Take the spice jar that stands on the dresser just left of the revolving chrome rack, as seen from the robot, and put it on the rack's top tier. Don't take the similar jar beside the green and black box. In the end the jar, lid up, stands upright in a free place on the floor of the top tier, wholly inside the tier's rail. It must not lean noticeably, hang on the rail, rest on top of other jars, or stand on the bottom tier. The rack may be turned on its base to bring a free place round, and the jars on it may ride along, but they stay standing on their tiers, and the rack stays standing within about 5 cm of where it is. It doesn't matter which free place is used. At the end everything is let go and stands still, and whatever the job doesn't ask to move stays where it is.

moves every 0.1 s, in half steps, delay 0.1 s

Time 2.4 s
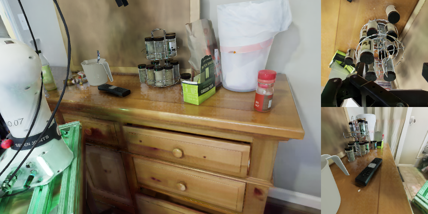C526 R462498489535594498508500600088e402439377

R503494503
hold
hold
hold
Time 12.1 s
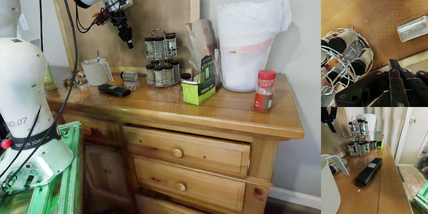C526 R458544507528595489437527573000e417447402

R476530495480422519500e498500500
R474532496480422519500e498500500
R474532496482422519500e498500500
R475530498482422519500e498500500
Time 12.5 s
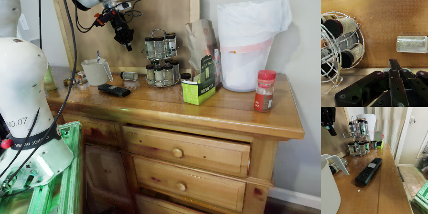C526 R456547507526596489415528545000e417447403

R477530497481422517500e498500500
R479530497481422517500e498500502
R477530497481422517500e498500502
R478530495484424518500e498500500
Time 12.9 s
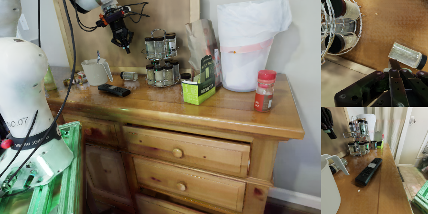C526 R453550508525596489403525501000e416447404

R479528497484426518500e500500500
R478526495485428516500e500500500
R479526497485430516500e498500500
R479526497487432515500e498500500
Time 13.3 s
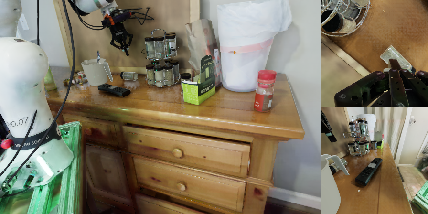C526 R452553508523597489407519469000e416447404

R479526497487436515500e498500500
R481524496487440515500e498500500
R481524496489442513500e498500500
R481522498491446512500e500500500
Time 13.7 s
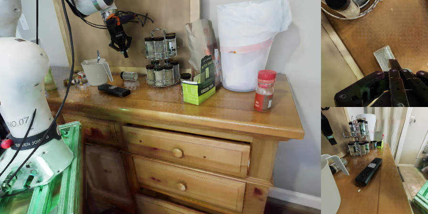C526 R450555508522597489421511440000e416448404

R481522496491450512500e500500500
R483520496491454512500e500500500
R483520496492458512500e500500500
R483518498494462512500e500500500
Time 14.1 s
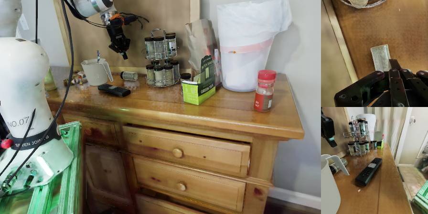C526 R449557508522597489437505423000e416448405

R485518497496468511500e500500498
R487516497496474509500e500500498
R487514497496478509500e500500498
R489512496498484509500e500500498
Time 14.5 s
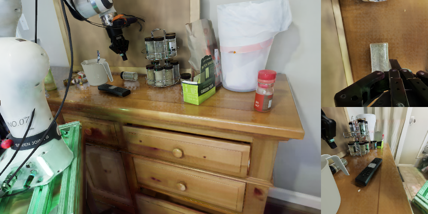C526 R448558508521597490450502413000e416448405

R489510496500490508500e500500498
R491510496499494506500
R491510496499496506500
R491510496499496506500
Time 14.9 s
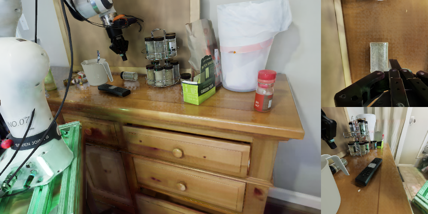C526 R447559508520597490453501412000e416448405

R493508497501498506500
R495504497
hold
hold
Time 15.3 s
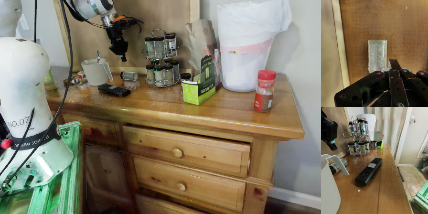C526 R446560508518598490454500411000e416448405

hold
hold
hold
hold
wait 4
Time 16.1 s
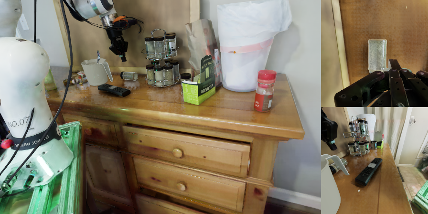C526 R446560508518598490454500411000e416448405

hold
hold
hold
hold
R499510506500500500540
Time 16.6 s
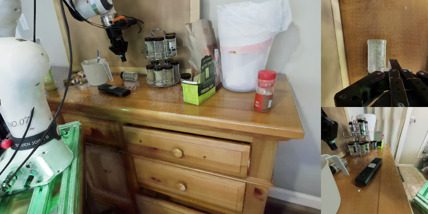C526 R446560507518598490454500411000e416448405

R500520510502500500540
R499538521504500499540
R498554529504500499540
R500570535504502499538
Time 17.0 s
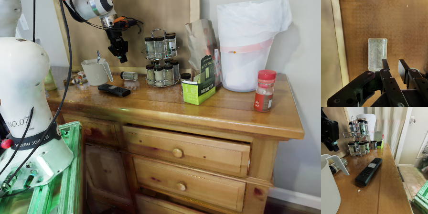C526 R446562509518598492454501411031e416448406

R501580541505502497530
R504564534503502495521
R509560529503502493511
R510554526503504493500
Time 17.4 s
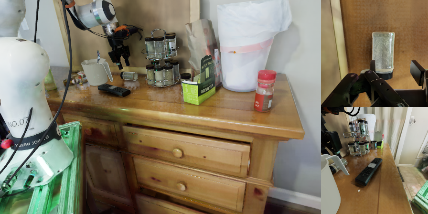C526 R445570511516599494455502411059e418451410

R510542524503504493500
R511542520501504494500
R510540518501502494500
R510538516501502494500
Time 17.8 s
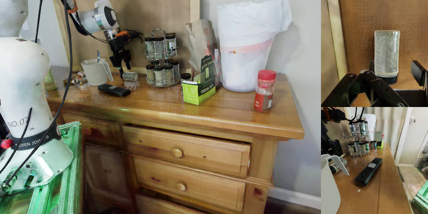C526 R445576512516599495454503411060e419453412

R510536516501502494500
R509528514501502494500
R509526514500502492500
R509526514500502492500
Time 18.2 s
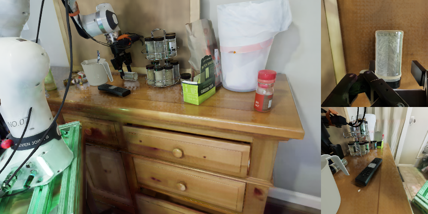C526 R445580513516599495454503411060e420454414

R509528512501502494500
R507528513499502494500
R509524512499502494500
R507518513501502494500
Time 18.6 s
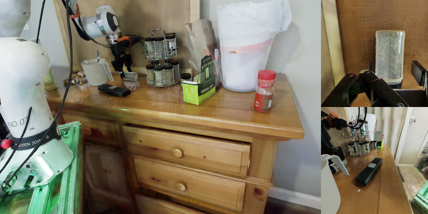C526 R445582513516599495454503411060e420455415

R507514515501502494500
R507512515501502494500
R509512512501502494495
R509512512501502494495
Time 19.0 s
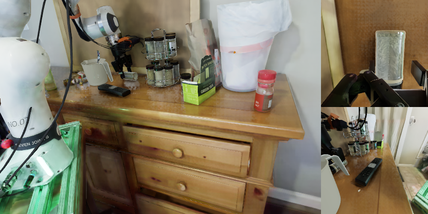C526 R445582513516599495454503411059e420455416

R507512513501502494495
R505508511
R502504510500502498460
R502502508500502500460
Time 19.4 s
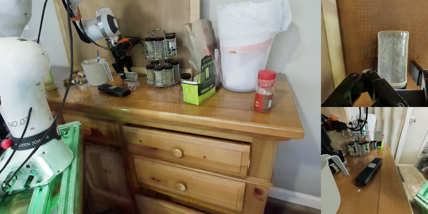C526 R446584514519598495454504411050e421456417

R503498503500500500460
R502498500498500500460
R502498498498500500460
R499498496498500500460
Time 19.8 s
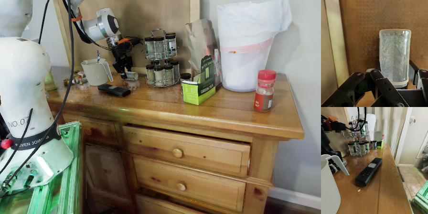C526 R446584515519598495453505412044e421457418

R499498496
R499498496
R499498496
R499498496
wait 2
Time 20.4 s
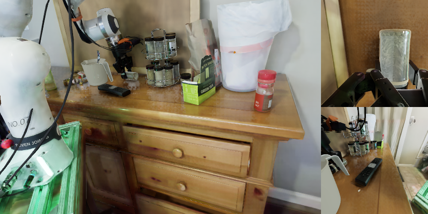C526 R447584515519598495453504412044e421457418

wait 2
R498482498
R499468496
R500440492500502500490
R499416486502504498490
